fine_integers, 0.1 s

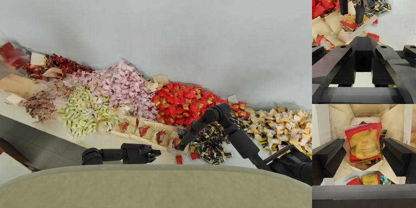R 463 -151 81, 8 24 -97, 94 -34 -1, 54. L 371 -15 153, 25 -72 -64, -94 -33 0, 0. Base. Camera 119 -1 865, 64 -1 -77, 0 -100 1
46288,-15135,8059,-24341,-17110,-3051,5355,37117,-1457,15277,20156,-14342,9434,0,0,0,0

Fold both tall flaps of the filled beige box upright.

46126,-15343,10854,-24354,-17094,-3039,5430,37127,-1448,15286,20159,-14331,9437,0,0,0,-1
